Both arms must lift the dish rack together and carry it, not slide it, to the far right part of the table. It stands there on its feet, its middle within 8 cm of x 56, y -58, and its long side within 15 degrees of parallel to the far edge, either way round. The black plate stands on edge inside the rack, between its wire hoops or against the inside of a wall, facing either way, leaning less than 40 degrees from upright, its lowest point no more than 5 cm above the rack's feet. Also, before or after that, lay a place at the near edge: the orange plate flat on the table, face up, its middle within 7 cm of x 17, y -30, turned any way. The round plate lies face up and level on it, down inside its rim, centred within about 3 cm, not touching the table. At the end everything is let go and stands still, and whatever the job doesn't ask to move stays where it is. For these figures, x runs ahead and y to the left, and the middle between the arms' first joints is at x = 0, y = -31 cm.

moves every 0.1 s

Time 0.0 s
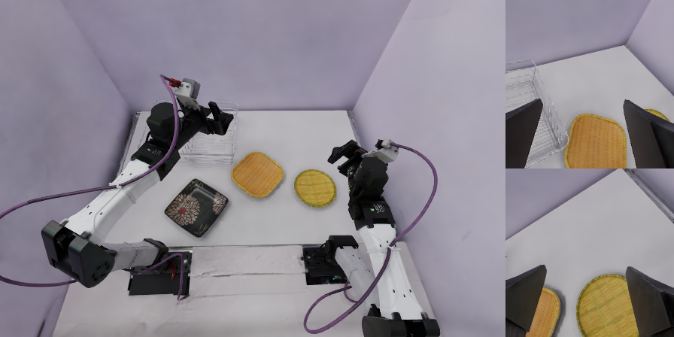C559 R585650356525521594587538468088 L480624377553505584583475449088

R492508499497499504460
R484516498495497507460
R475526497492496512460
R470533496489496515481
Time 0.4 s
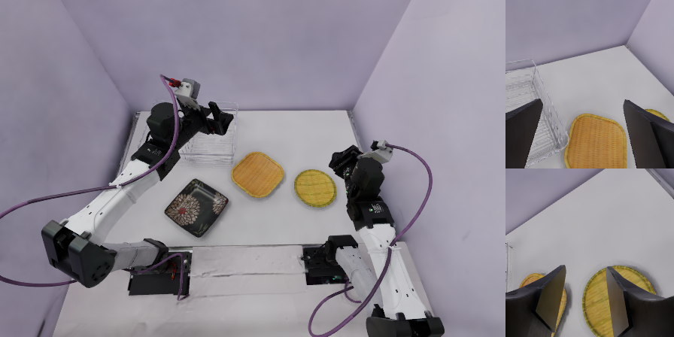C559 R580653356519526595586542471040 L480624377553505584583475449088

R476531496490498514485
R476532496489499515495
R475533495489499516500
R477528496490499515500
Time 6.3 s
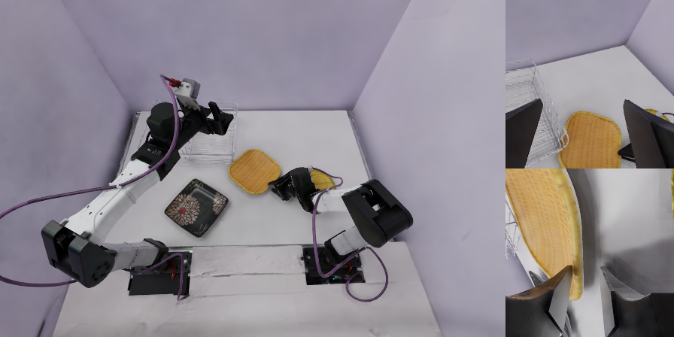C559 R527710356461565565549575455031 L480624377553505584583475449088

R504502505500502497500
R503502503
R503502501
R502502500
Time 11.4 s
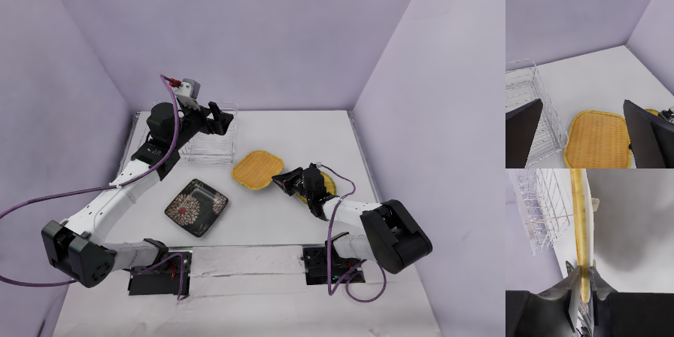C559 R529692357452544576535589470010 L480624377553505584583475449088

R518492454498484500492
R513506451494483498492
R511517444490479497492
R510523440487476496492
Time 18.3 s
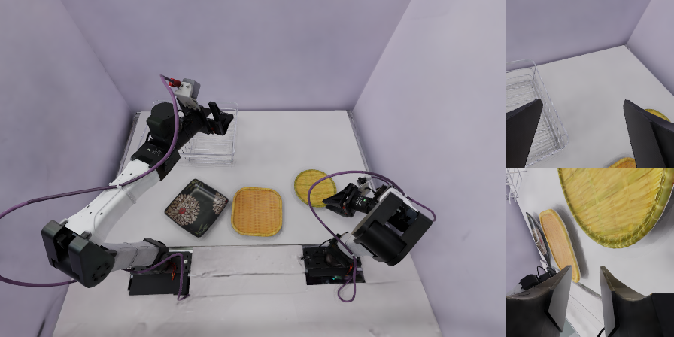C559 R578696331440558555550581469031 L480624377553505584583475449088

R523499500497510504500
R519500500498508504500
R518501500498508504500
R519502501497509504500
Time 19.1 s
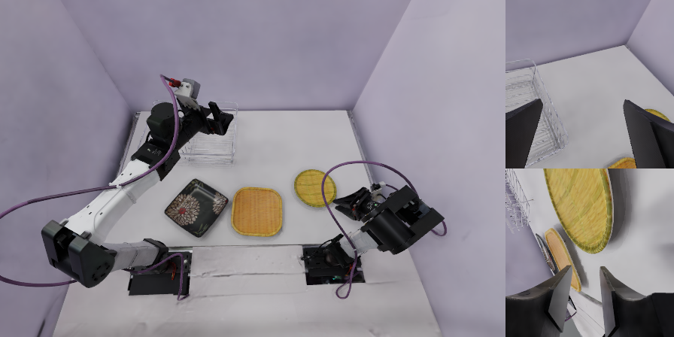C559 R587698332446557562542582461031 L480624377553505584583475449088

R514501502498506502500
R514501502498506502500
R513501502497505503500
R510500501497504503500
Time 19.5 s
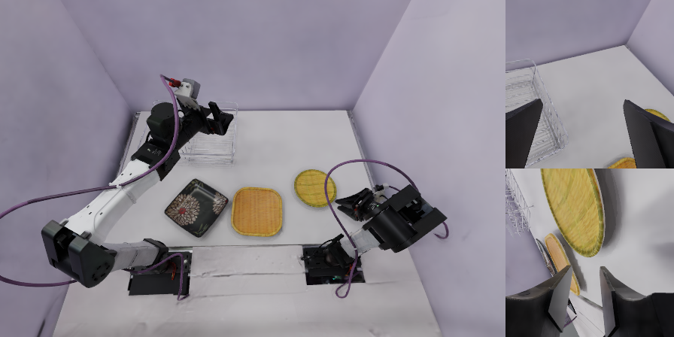C559 R590699332449557564541582460031 L480624377553505584583475449088

R507499501497503503500
R505498500498503502500
R504498500498503502500
R504498500498503503500
R504498500497503503500
R503498500497503503500
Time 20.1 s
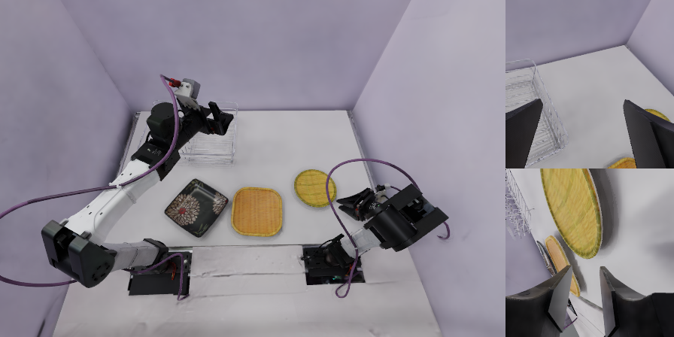C559 R592699333450557565540582459031 L480624377553505584583475449088

R502499500498502502500
hold
hold
R498500499
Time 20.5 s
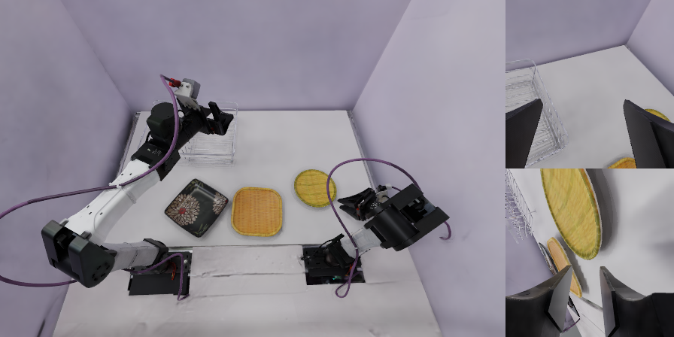C559 R592699333450557565539582457031 L480624377553505584583475449088

R498500499
hold
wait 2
R496514503500499500496
R494525507
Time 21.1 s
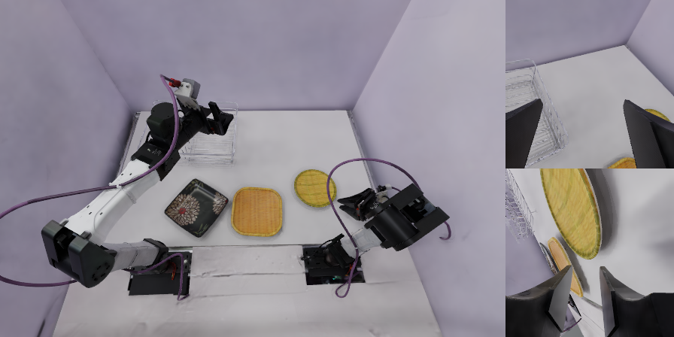C559 R592700333450558565538582456030 L480624377553505584583475449088

R492529508
R488528511
R490522514503500497500
R491517514503500497500
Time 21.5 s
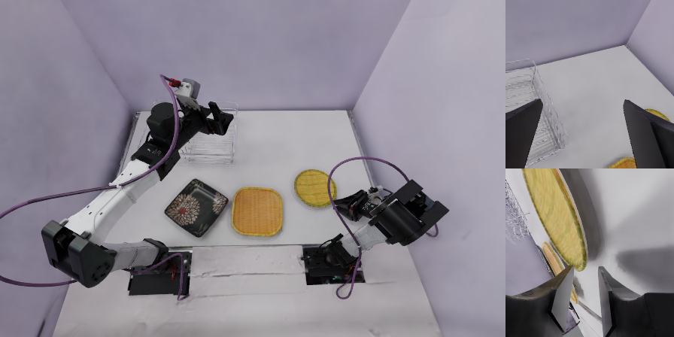C559 R589706335449558563537581455028 L480624377553505584583475449088

R491513514503500498500
R493509514503501499500
R492507512
R491506510
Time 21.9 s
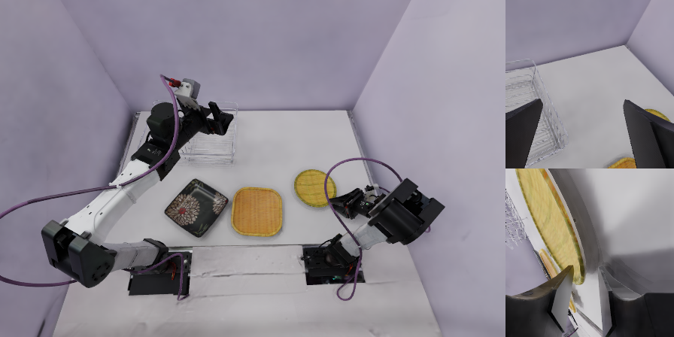C559 R587710338450559564538581455028 L480624377553505584583475449088

R493505508
R492503508
R492502508
R491503507
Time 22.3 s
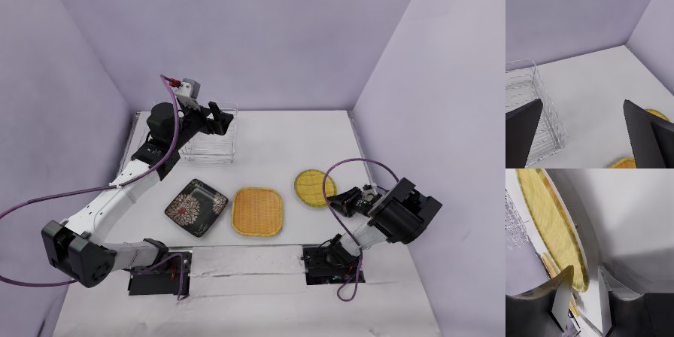C559 R586710340450558564536581455028 L480624377553505584583475449088

R493502505502499499500
R495502503502499498500
R496502502502498498500
R496502501502498498500
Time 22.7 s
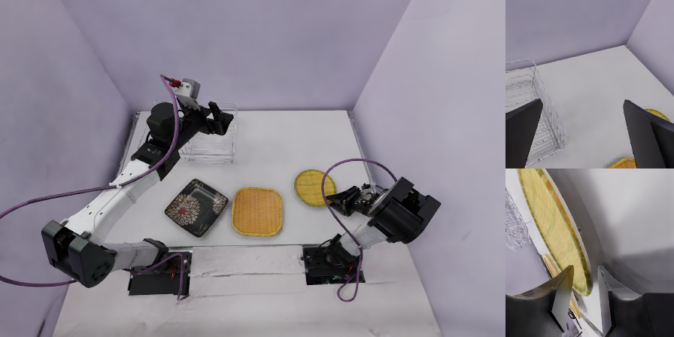C559 R585710341450558564536582455028 L480624377553505584583475449088

R496502500502498498500
R497502500502498498500
R497502500502499498500
R498502500502499498500
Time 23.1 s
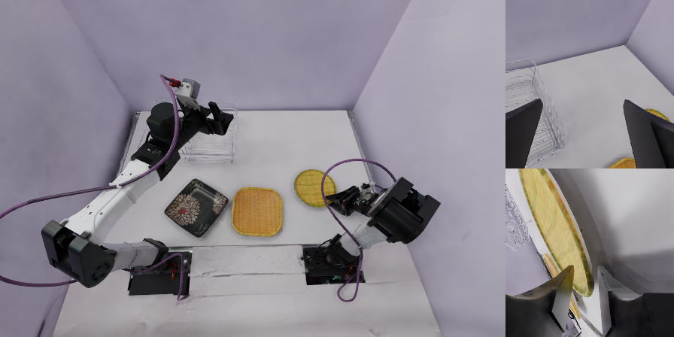C559 R584710341449557565536582456027 L480624377553505584583475449088

R498502500
R500503499
R500502499
R501503499
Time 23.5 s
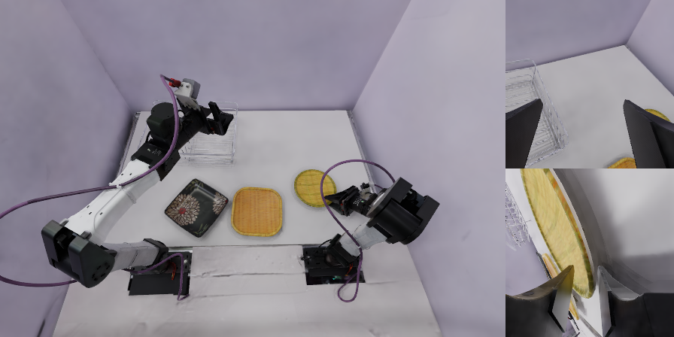C559 R584710342449556565537583457027 L480624377553505584583475449088

R501503499
R501502499
R501502499
R501502499
R501502499
R501502499
R501502499499500499473
R500502499499500499473
R500500500500500500484
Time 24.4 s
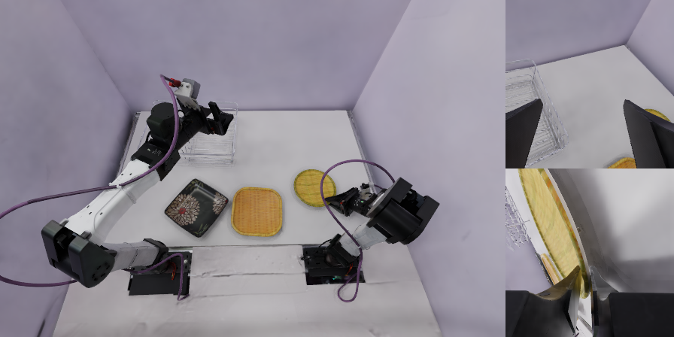C559 R584710341450557565537582457010 L480624377553505584583475449088

R500500500500500500491
R500500500500500500491
R500500500500500500491
R500491500502500502491
R500483500504500504491
R500471500507500506491
R500462501509499508492
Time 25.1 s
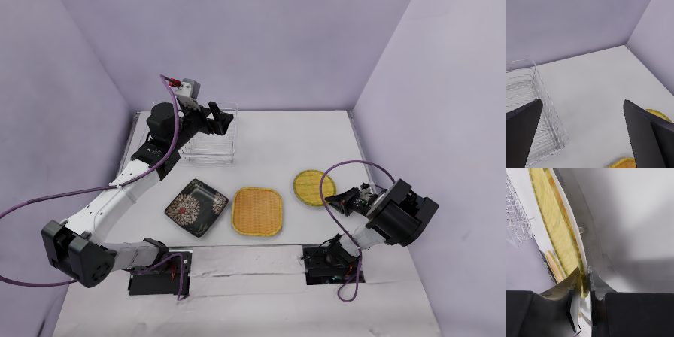C559 R583708341448554566536584459007 L480624377553505584583475449088

R502467502508500507493
R502474503506500506495
R500477505506500507495
R501478506507501506495
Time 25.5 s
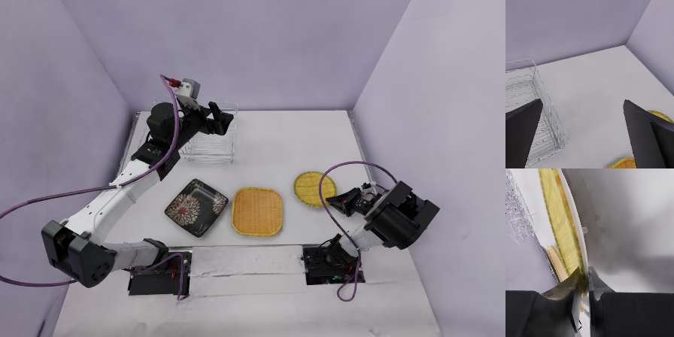C559 R583706339447554565536584459006 L480624377553505584583475449088

R502478508507501506495
R503478509507502506495
R502479509507501505495
R499482507507501506495
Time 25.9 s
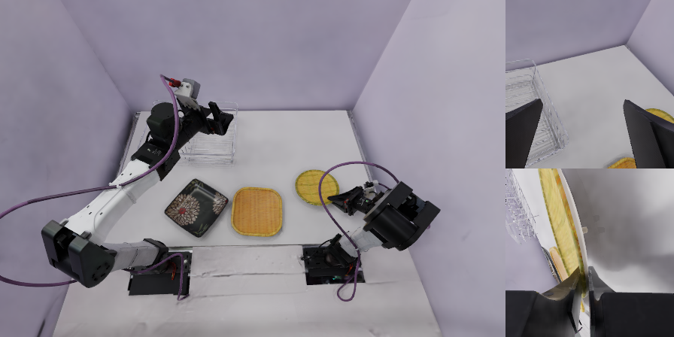C559 R585704340448554566536584460006 L480624377553505584583475449088

R496486505506500506495
R495490503504500506495
R496493502503500505495
R498496502502500503495
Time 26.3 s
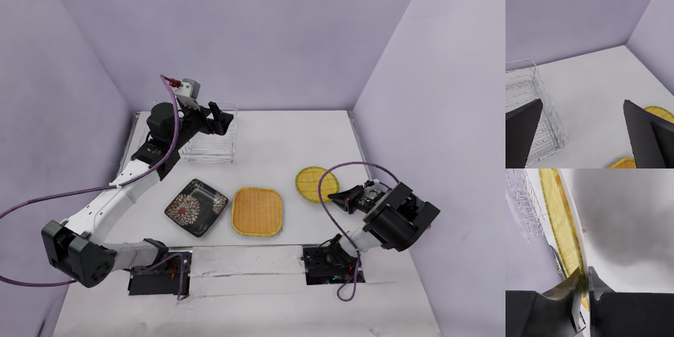C559 R584701341446548569533587464006 L480624377553505584583475449088

R499498501
hold
hold
hold
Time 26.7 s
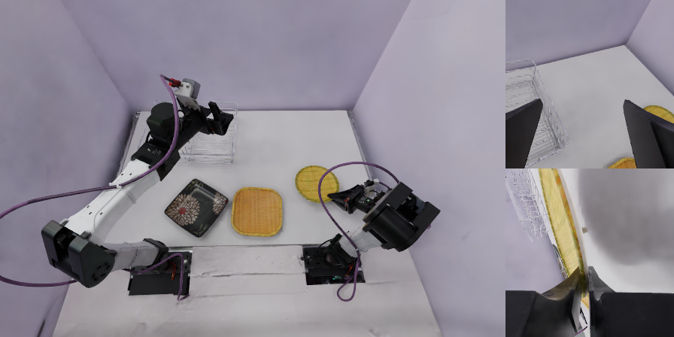C559 R584700341445547569532588465006 L480624377553505584583475449088

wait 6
R490498497499496499495
R479494494499493499495
R465488491499488499495
R455484487499485499495
